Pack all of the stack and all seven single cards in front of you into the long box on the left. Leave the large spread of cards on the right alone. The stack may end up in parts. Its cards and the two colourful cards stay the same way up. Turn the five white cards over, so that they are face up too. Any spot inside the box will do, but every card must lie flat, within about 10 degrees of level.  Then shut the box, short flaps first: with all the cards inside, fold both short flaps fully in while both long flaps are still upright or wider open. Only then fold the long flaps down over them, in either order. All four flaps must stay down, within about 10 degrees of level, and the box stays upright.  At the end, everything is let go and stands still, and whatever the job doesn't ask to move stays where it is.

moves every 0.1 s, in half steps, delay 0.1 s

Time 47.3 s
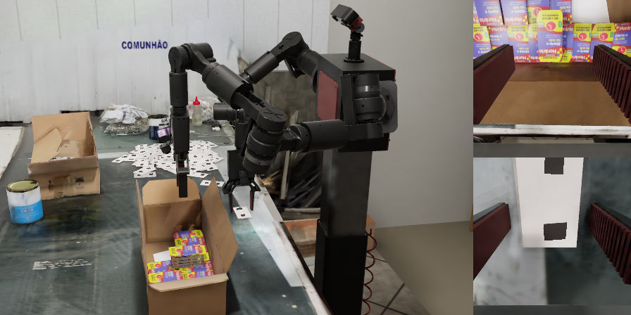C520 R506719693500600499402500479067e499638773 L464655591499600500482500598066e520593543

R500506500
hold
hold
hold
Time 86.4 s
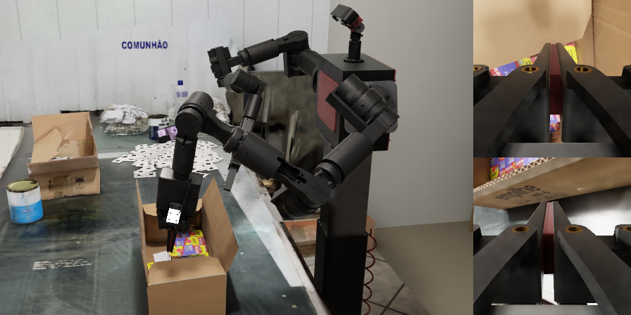C520 R494671634472570435485564575000e490611769 L460671546483595524402480508000e541627530

L449420523487538505500e415448550
L456412522487538505500e420438552
L466406519487536505500e431434549
L476404516490532503500e441430546
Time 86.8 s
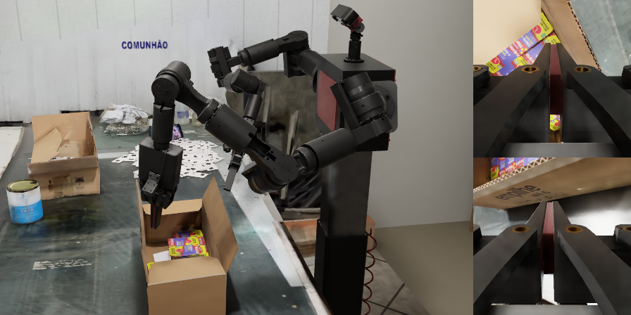C520 R494671634472570435485564575000e490611769 L451656550487597519409480537000e525617540

L485408513490528503500e454432541
L491418511492522503500e464440535
L495438508494516501500e477454526
L498462504496510502500e486470515
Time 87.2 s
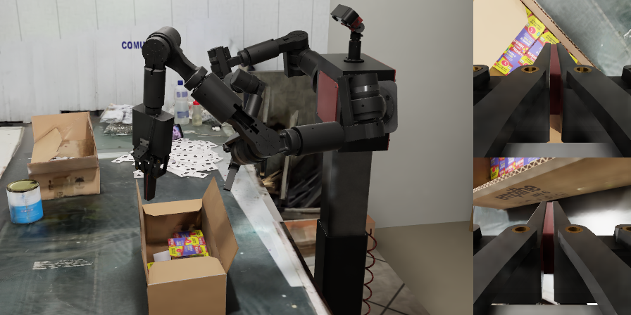C520 R494671634472570435485564575000e490611769 L449639552489598515419482556000e516605547

L500484502e495488506
L500496502
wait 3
L494504501498504500500e500498500
L478518504492518503500e502500500
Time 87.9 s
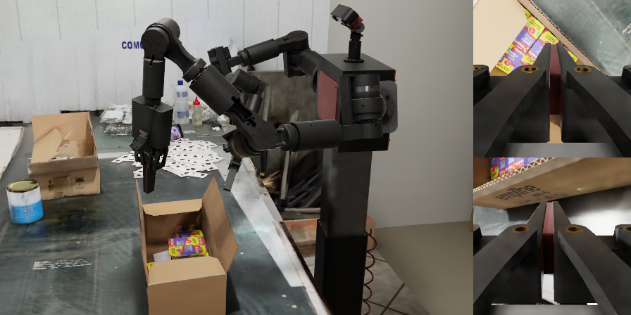C520 R494671634472570435485564575000e490611769 L448636552489598513421483559000e515601549

L459538510485532507500e504504498
L446556517481544508500e504506498
L446576521479552506500e504508498
L450592521479554504500e504510498
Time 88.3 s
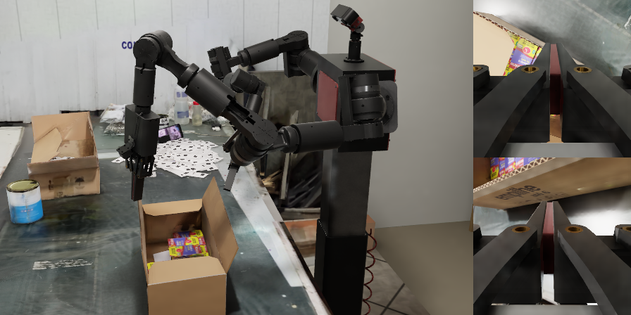C520 R494671634472570435485564575000e490611769 L439645556486599506442487580000e515602549

L458600520480552502500e504510500
L468598517482546500500e504510500
L481582510488536497500e502506502
L492552503492520497500e500504502
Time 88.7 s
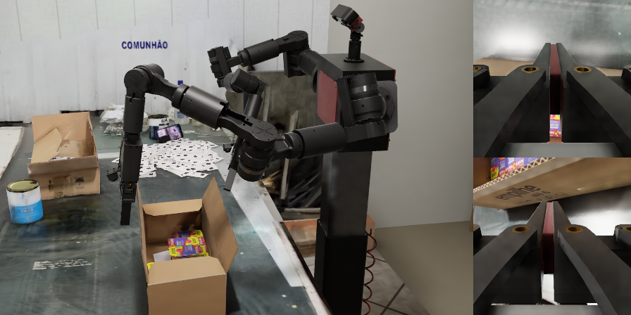C520 R494671634472570435485564575000e490611769 L430664561486599499476498597000e516604549

L498520502496506500500e500502500
L500504498
hold
hold
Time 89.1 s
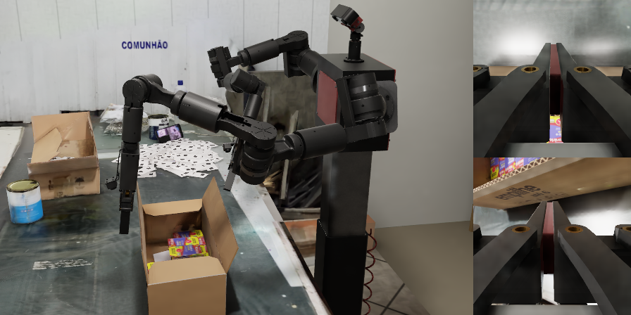C520 R494671634472570435485564575000e490611769 L429669561486599497482500598000e516604549

hold
R488498499 L510500503
R478494496 L520498504
R472494497 L526500503
R472494495 L526498503
R472494495 L526498503
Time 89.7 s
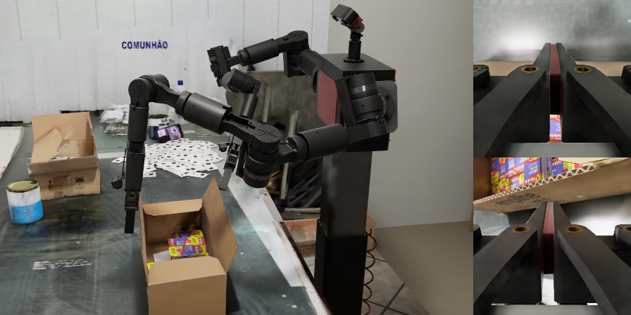C520 R489671633472570435485564575000e489610769 L434669562486599497482501598000e519605546

R474492495 L524500502
R474492495 L524502502
R472494495 L526502503
R472494495 L526502503
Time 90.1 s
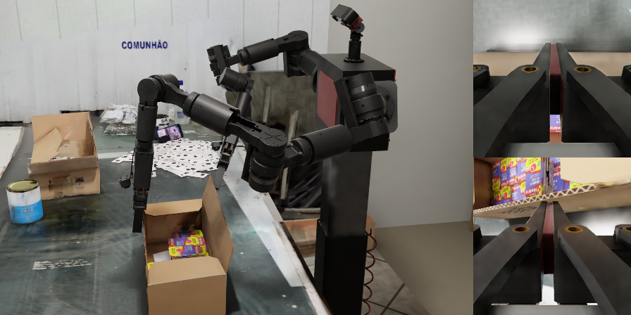C520 R485669633472570435485564575000e489610770 L438669563486599497482501598000e522606542

R472494495 L526502503
R472498495 L526504505500500498500
R472500495 L526506503
R472500495498502500500 L524506502500500498500
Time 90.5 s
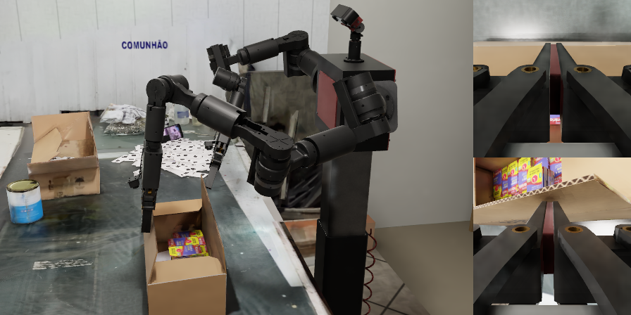C520 R479669631472570435485564575000e489609770 L443669564487599497482501598000e525607539

R472502495 L524506504
R472504497 L524508504500500498500
R474506497498502500500 L524512502
R474510495 L522514502500500496500
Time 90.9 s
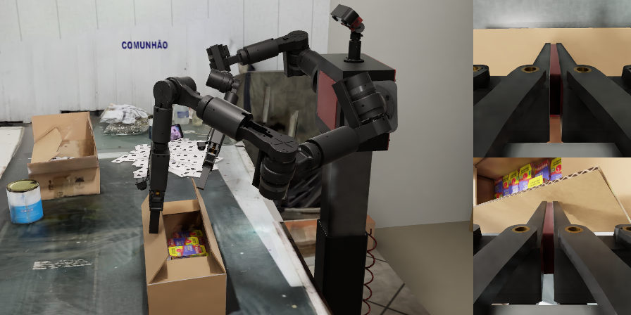C520 R473669630471570434486565575000e489610770 L448671564488599497482501598000e527608536

R474512495498500500500 L522516502
R476514496 L518516502
R478516498498502500500 L518518502500502498500
R478518498496502500500 L516520502500500496500
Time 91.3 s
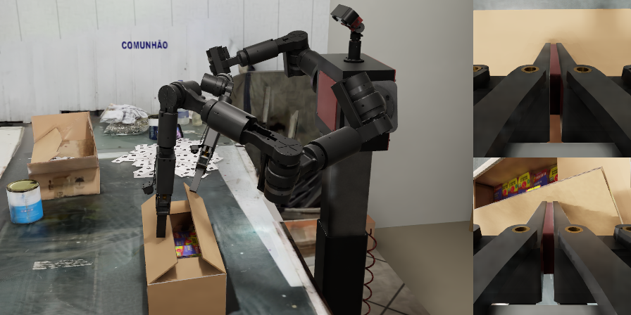C520 R468671630471569433486566574000e489612771 L453674565490599497482501598000e529609534

R480518496 L514522501
R482520498 L512522501500500498500
R484520498498500500500 L510522501
R490514497 L506514501
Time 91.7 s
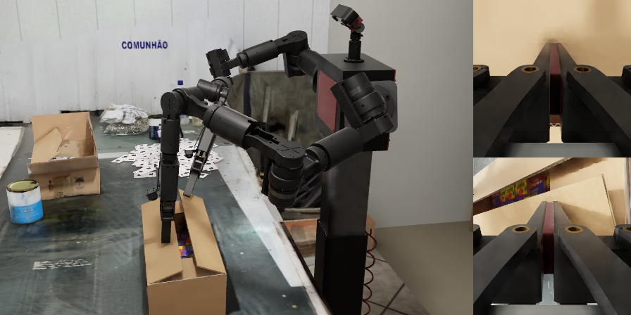C520 R463675629470567432486567573000e489614772 L455678565492600498482501598000e531610533

R494514499 L506512501502500498500
R492516499 L506514501
R492516499498502502500 L506516501
R496514500 L504516500
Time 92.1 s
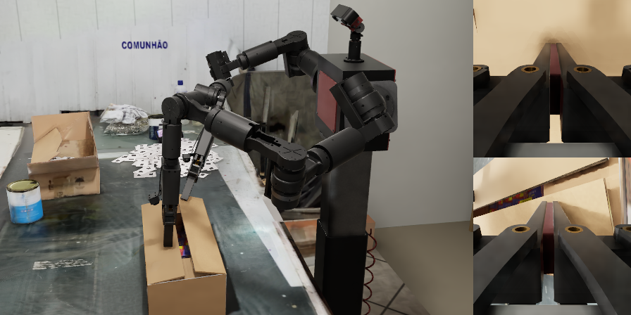C520 R461678629470567432487568572000e489616772 L457681566493600499482500598000e532611533

R500516500 L500514500
R500510500 L500508500
R500506500 L500504500
R502504498 L500504500
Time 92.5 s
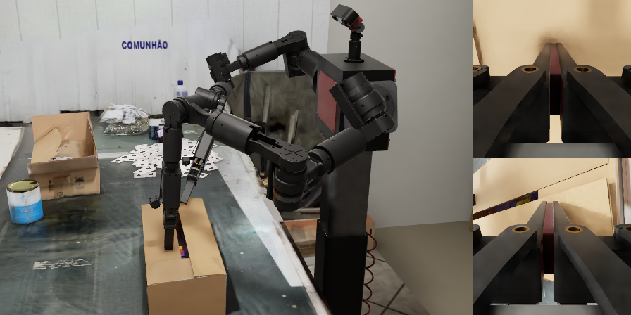C520 R461680629469566431487568572000e490618772 L457683566493600499482500598000e533612532

hold
hold
R500488500 L500490500
R500476500 L500478500
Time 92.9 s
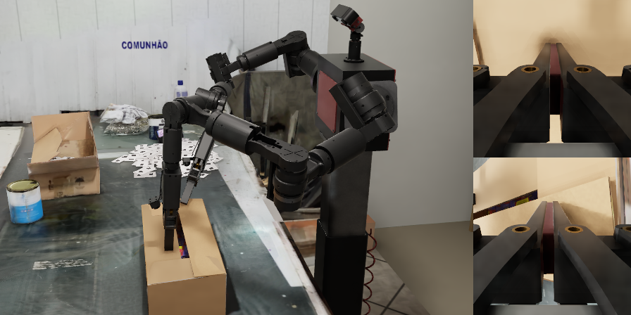C520 R461680629469566431486568572000e490617772 L457684565493600499482500598000e533612532

R500472500 L500472498
R500470500 L498470502
R500484500 L498482500
R500496500 L500494500
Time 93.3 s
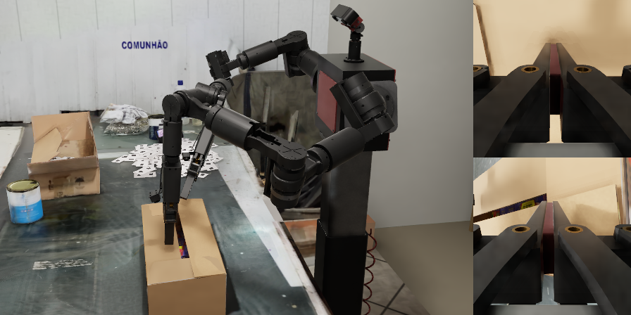C520 R461676629469566432486568572000e489615772 L457679566493600498482500598000e532611533

L500500500
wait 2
R500488500500500498540 L500488500500500498540
R500474500500500500540 L500476500500500498540
R500470500500500500540 L498470502500500500540
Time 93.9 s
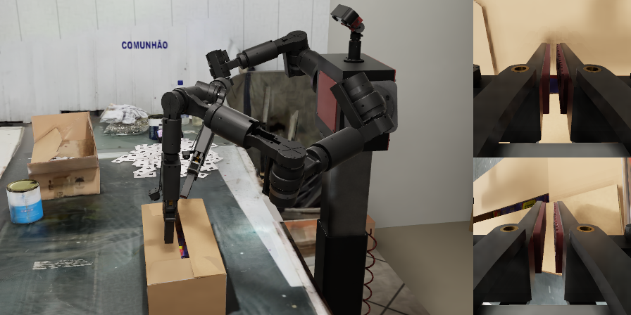C520 R461674629470567432487568572017e489614772 L457677565493600498482500598015e531610533

R500472500500498500540 L500470502500500500540
R498470500500500500540 L500472502500500500540
R498470500500500500533 L498472500500500500536
R500470498500500500516 L498470500500500500521
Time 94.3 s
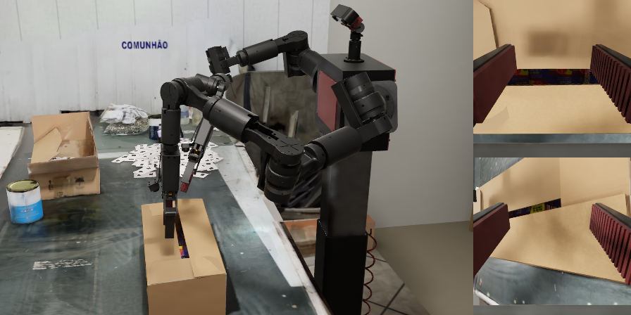C520 R461667629470567432487568572080e488611772 L457670566494600498482500598076e529608534

R500472500500500500505 L498472500500500502509
R500484500 L498484502
R500496500 L500496500
hold
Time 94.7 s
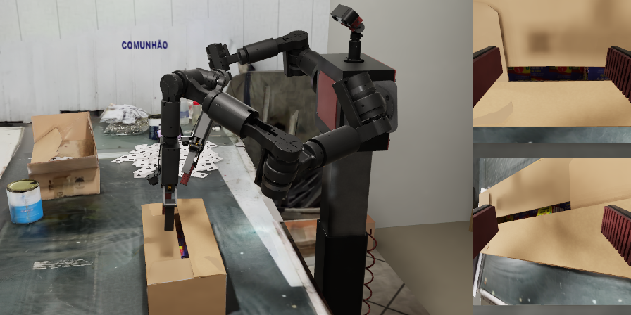C520 R461663629470566432487568572084e488609772 L457667565493600498482501598083e529606534

hold
hold
hold
hold
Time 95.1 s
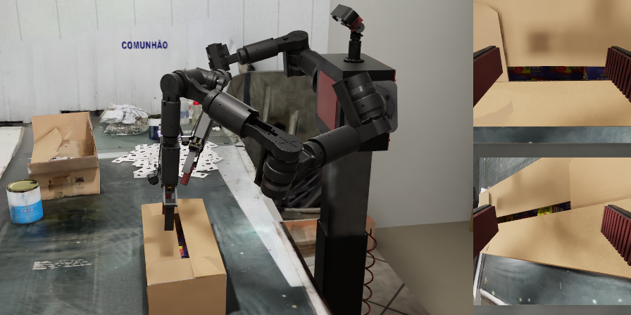C520 R461663629470566432487568572084e488609772 L457667565493600498482500598083e529606534

hold
hold
hold
hold
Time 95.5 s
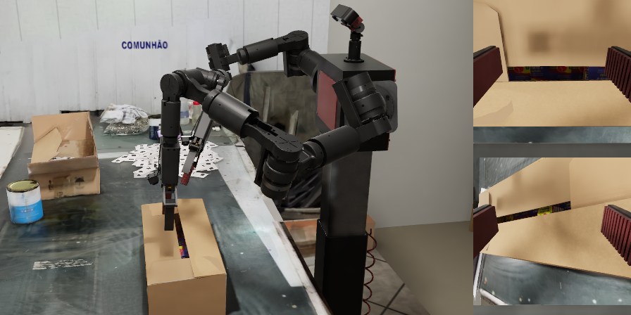C520 R461663629470566432487568572084e488609772 L457667565493600498482500598083e529606534

hold
hold
hold
hold
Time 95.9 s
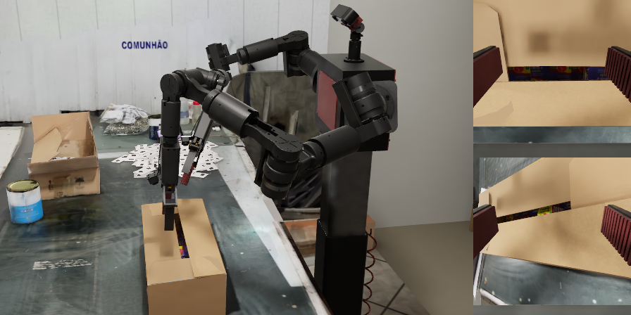C520 R461663629470566432487568572084e488609772 L457667565493600498482500598083e529606534

done
